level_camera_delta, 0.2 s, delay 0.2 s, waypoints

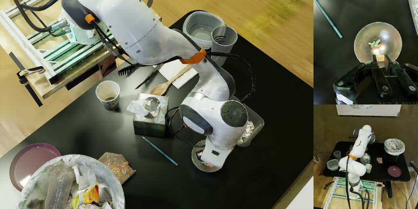R 188 1074 356, 0 100 1, 95 0 30, 23. Camera 1168, 0 89 46, 100 0 0

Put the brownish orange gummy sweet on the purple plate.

R497499501501500500477
